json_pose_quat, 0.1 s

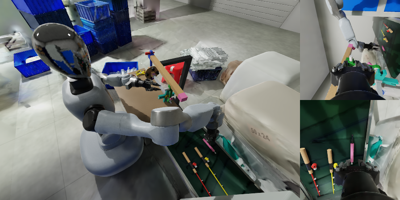R 577 -528 519, 15 -34 -93, 99 0 16, 32. L 422 -97 739, 49 -85 20, -4 -24 -97, 29. Camera 75 -585 1304, 32 57 -76, 87 -49 0
{"right": {"position": [0.577, -0.528, 0.519], "rotation": [0.179, 0.704, 0.684, -0.066], "gripper": 0.032}, "left": {"position": [0.422, -0.097, 0.739], "rotation": [0.142, -0.210, 0.599, -0.760], "gripper": 0.029}}

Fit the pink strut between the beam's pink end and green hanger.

{"right": {"position": [0.575, -0.532, 0.498], "rotation": [0.175, 0.707, 0.682, -0.068], "gripper": 0.024}, "left": {"rotation": [0.142, -0.209, 0.598, -0.760], "gripper": 0.030}}
